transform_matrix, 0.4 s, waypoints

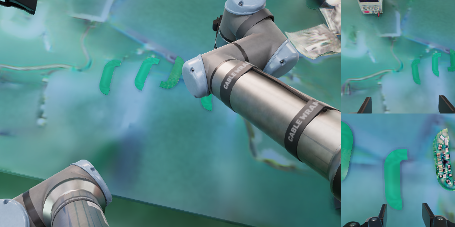R 507 -66 101, 0 0 -100, 10 -99 0, 51. L 372 364 415, 48 -1 -88, 1 -100 1, 88. Camera -2 3 861, 44 5 -89, 20 -98 4
right matrix: 0.995 0.101 0.002 0.507 0.101 -0.995 0.001 -0.066 0.002 0.000 -1.000 0.101; gripper: 0.051
left matrix: 0.879 0.005 0.476 0.372 0.010 -1.000 -0.008 0.364 0.476 0.011 -0.879 0.415; gripper: 0.088

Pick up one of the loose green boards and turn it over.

right matrix: 0.995 0.103 -0.004 0.516 0.103 -0.995 0.003 -0.044 -0.003 -0.003 -1.000 0.062
